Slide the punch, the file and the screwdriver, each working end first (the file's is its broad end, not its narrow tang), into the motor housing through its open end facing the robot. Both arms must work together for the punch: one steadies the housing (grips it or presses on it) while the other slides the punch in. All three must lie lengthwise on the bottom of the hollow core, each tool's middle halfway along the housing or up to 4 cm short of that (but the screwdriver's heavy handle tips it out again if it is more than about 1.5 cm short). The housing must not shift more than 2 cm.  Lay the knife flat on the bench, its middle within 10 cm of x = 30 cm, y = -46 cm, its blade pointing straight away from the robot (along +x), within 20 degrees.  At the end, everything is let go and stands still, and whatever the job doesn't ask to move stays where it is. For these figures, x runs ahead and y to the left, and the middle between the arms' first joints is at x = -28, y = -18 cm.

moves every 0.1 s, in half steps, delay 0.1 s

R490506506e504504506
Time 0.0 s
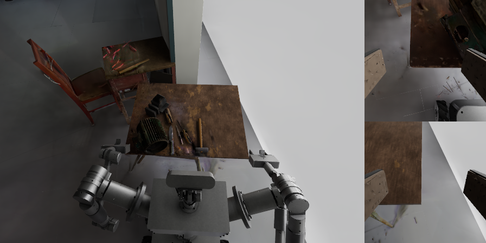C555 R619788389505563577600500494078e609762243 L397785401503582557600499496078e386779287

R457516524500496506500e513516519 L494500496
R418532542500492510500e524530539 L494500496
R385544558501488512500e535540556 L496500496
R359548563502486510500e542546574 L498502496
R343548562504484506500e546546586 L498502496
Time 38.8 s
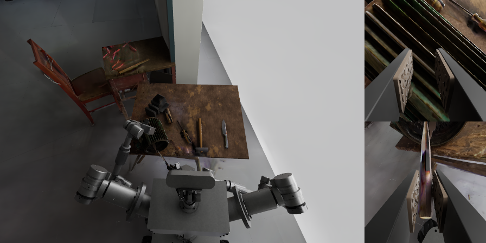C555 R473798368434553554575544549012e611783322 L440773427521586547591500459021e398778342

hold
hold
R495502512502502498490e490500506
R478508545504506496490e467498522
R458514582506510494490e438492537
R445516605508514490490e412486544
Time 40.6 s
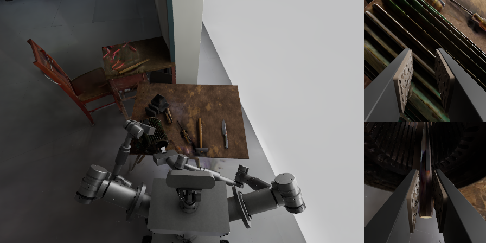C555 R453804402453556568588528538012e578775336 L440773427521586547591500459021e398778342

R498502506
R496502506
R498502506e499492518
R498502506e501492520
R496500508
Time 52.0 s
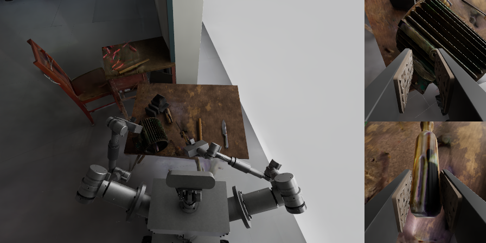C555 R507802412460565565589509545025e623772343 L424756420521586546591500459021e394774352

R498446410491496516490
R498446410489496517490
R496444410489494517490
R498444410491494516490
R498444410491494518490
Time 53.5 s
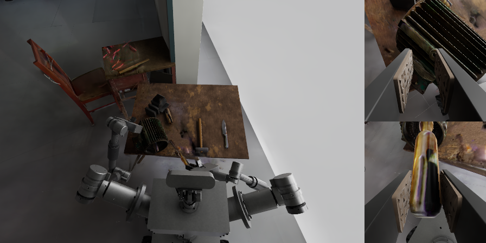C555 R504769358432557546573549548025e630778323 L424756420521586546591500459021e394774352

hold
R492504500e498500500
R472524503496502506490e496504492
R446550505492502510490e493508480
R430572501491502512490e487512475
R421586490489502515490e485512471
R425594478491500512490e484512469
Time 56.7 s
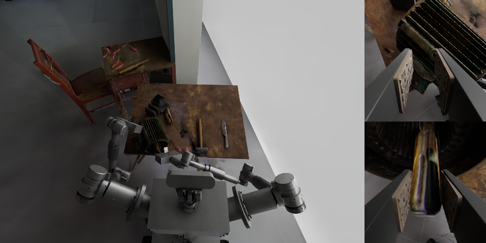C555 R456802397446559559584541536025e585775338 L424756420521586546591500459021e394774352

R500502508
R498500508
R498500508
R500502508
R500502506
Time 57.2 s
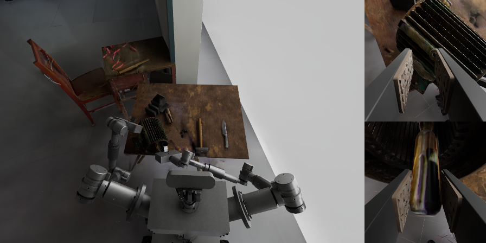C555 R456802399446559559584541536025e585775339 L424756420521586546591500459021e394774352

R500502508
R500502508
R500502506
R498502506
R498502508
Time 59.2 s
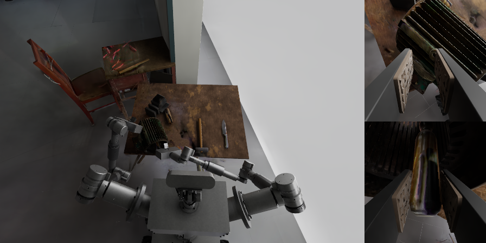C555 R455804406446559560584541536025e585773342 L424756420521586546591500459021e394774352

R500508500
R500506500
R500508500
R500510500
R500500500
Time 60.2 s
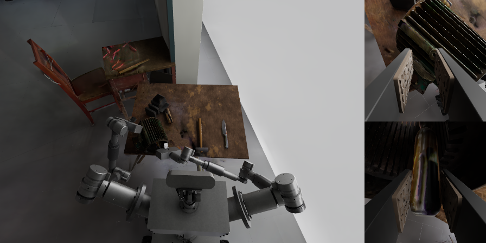C555 R455806407445559560584541537030e585774342 L424756420521586546591500459021e394774352

R500502500500500500507
hold
hold
hold
R511488485
R523476471
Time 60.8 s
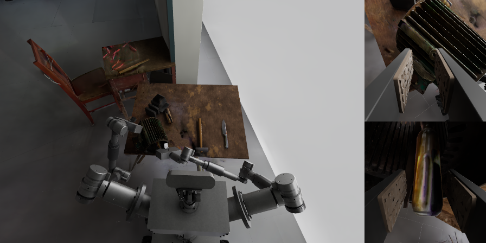C555 R455805406445559560584541537038e586774341 L424756420521586546591500459021e394774352

R540462464
R554454465
R565450475
R569446485
R572446489
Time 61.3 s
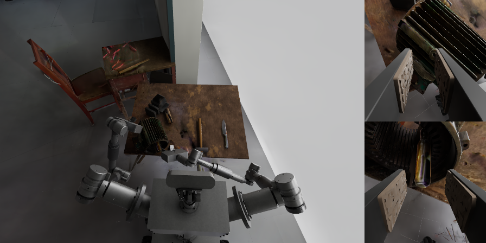C555 R470792398445559560584541537038e596776340 L424756420521586546591500459021e394774352

R571446487
R542470494
R512494501
hold
hold
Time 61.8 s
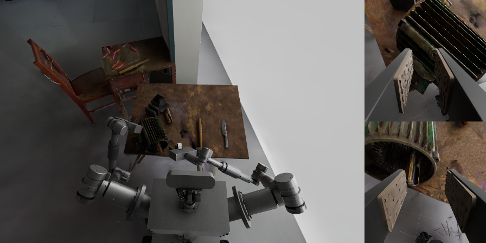C555 R479785396446559560584541536038e603776340 L424756420521586546591500459021e394774352

hold
hold
hold
hold
hold
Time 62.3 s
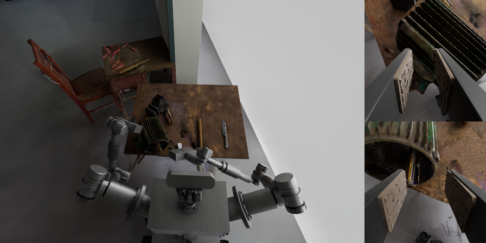C555 R479785396446559560584541536038e603776340 L424756420521586546591500459021e394774352

hold
hold
hold
hold
hold
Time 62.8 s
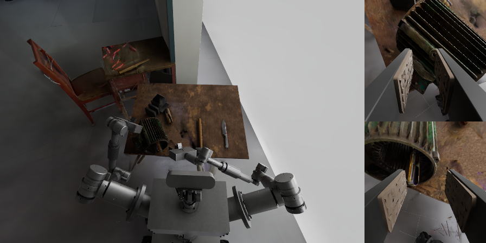C555 R479785396446559560584541536038e603776340 L424756420521586546591500459021e394774352

done
